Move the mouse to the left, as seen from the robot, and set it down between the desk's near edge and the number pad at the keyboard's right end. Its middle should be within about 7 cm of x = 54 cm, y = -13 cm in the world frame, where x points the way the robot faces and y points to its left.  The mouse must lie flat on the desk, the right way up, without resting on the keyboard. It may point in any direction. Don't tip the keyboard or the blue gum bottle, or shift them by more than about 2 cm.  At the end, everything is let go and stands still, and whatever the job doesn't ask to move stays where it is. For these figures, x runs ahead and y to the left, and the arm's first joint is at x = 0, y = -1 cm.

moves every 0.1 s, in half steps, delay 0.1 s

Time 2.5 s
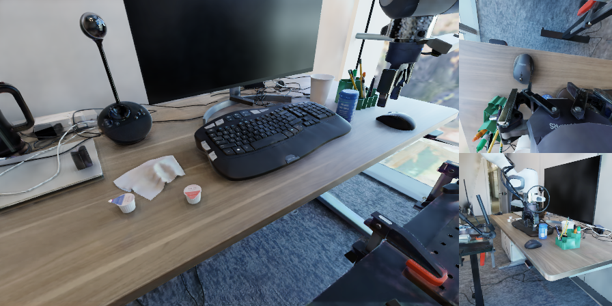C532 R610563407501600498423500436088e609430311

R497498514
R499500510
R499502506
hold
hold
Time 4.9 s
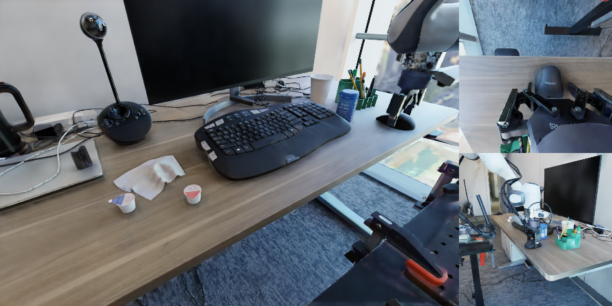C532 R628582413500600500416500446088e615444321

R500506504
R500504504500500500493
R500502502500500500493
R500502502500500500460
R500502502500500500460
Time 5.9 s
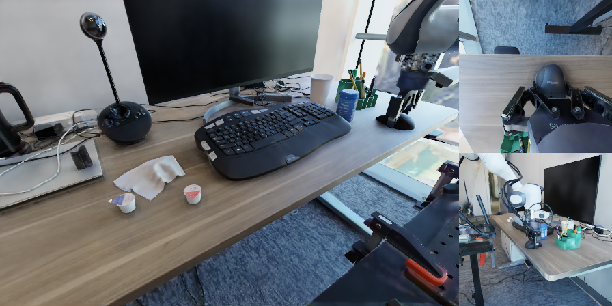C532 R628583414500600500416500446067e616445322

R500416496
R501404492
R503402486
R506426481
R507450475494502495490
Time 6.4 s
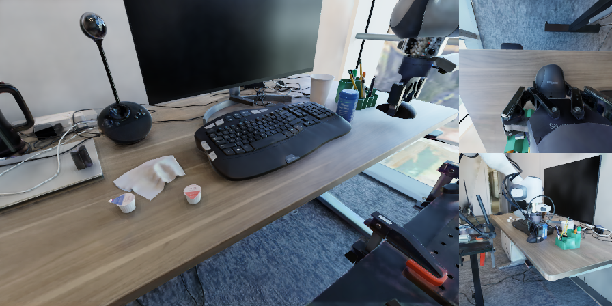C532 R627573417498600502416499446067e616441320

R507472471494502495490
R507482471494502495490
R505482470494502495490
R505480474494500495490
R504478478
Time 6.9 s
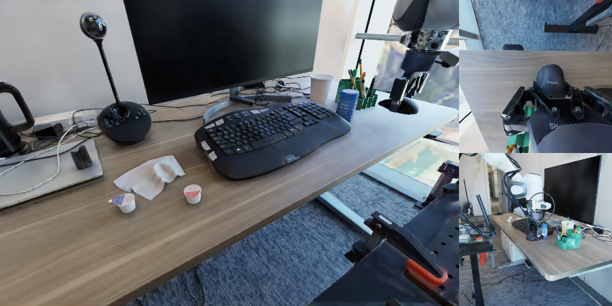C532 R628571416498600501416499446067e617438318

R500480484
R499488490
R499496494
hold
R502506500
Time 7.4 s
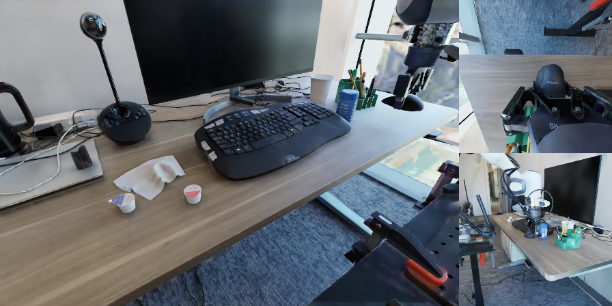C532 R628568414500600499416499446067e616436317

R502504504
R501504506
R501502506
R501502506
R501502506
R501502506
R501502506
R501502506
R501502506
R501502506
R501502506
R499502506
R499504506
R500504504
R502504502
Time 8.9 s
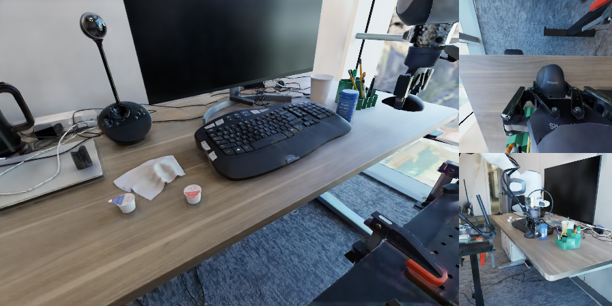C532 R628568414500600499416499446067e616436317

hold
hold
hold
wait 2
R481496486502494500490
R463494472502486500490
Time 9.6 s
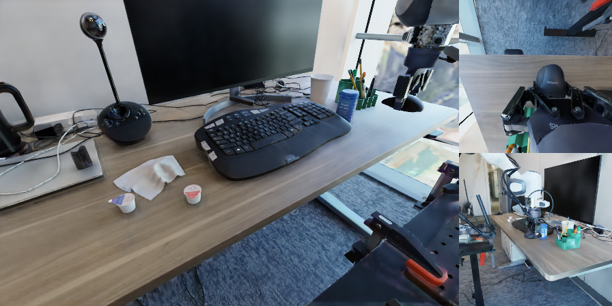C532 R628568414500600499416500446067e616436317

R441494453500472500490
R422492435500458500490
R419486427500450502490
R422482423500448502490
R430480422500446502490
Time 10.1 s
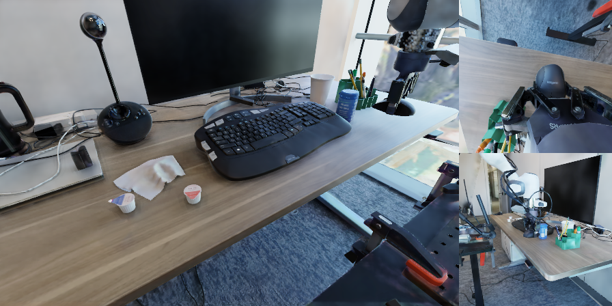C532 R618570410501600500429501430067e613434315

R436480423500446502490
R438482423500446502490
R438482425500446502490
R438484425500446502490
R438486425500444502490
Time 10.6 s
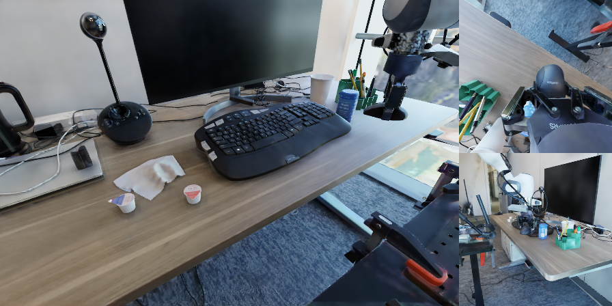C532 R606569401501600500455500411067e612429310

R434490423500444502490
R432494420500444502490
R430508420500450500490
R428520420500454500490
R443540432500468500490
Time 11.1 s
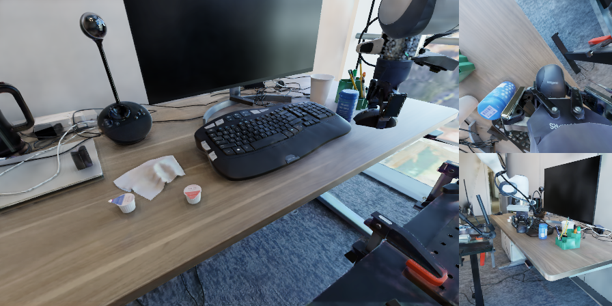C532 R594571391500600500487500401067e610426308

R460554443500482500490
R480552462500490500490
R493548475
R498534484
R497522488
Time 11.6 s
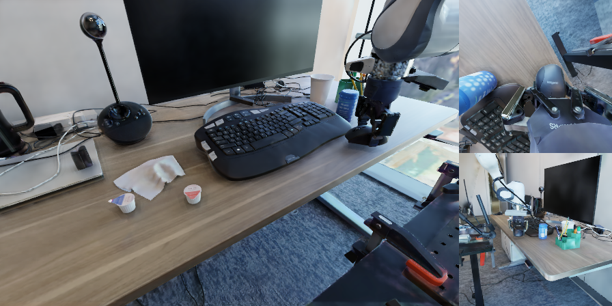C532 R588580384501600500496500400067e607429309

R495510491
R495504493
R493502493500498502514
R493500493500498502512
R493480493500498502512
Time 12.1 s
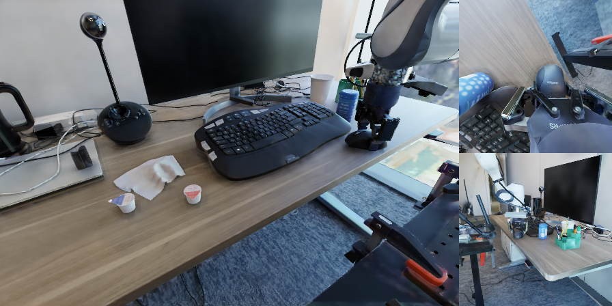C532 R588582384501600500497500400070e607430310

R493458493500498502506
R495420489
R498384484
R503366468496498500509
R511362455496498500509
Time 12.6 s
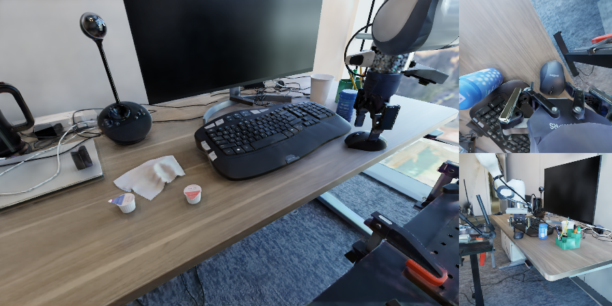C532 R587573387500600502497502400081e608426306

R520386440494498499506
R525410430
R521446436
R516472445
R511490455
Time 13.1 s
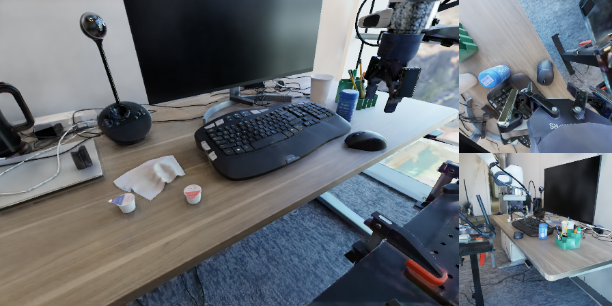C532 R589555384499600502497502400088e612415296

R508498463
R505496472
R502494484
R501492494
R498494498
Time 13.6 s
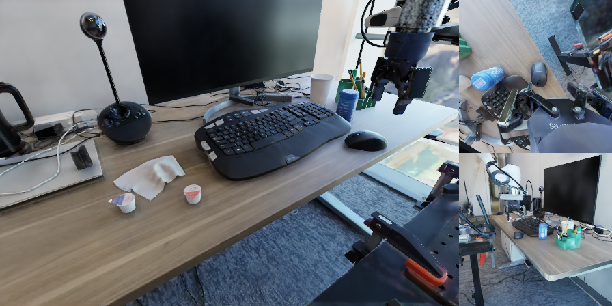C532 R590555379500600499498499400088e613413293

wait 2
R498504502
R498504502
R498504504
R500504504
R500504504
R500504504
R500504504
R500504504
R500504504
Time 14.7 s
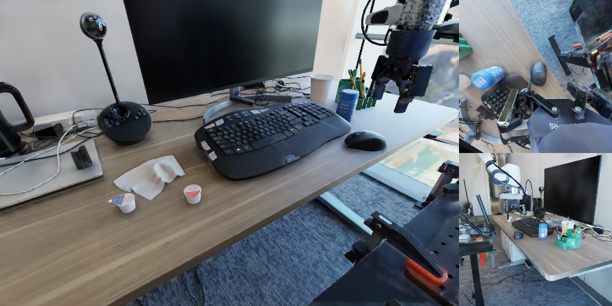C532 R590554378500600499498499400088e613413292

R500502504
R498502504
R498500504
R498500504
R497500506
R499500506
R500500504
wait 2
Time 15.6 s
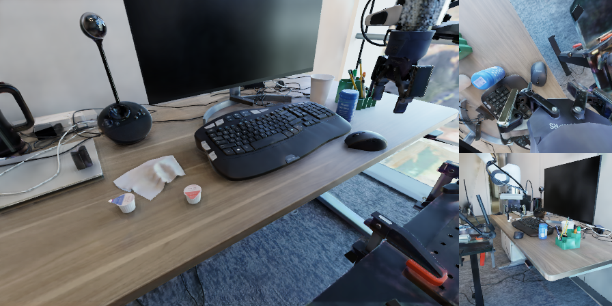C532 R590555379500600499498499400088e613413292

hold
hold
hold
hold
hold
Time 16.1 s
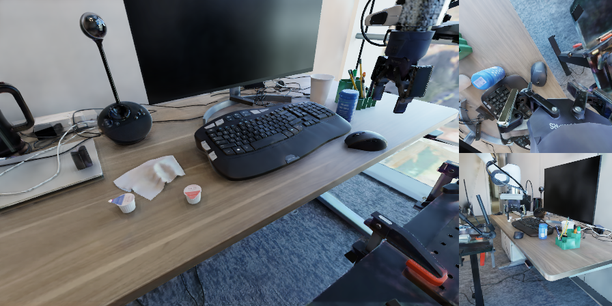C532 R590555379500600499498499400088e613413293

hold
hold
hold
hold
hold
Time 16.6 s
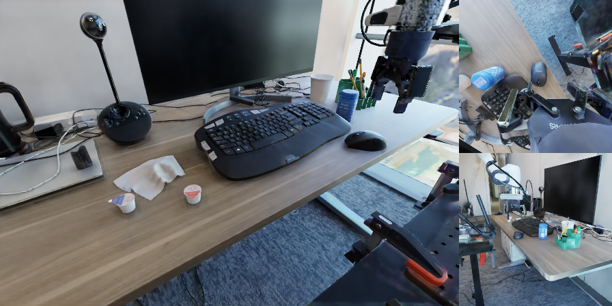C532 R590555379500600499498499400088e613413293

done
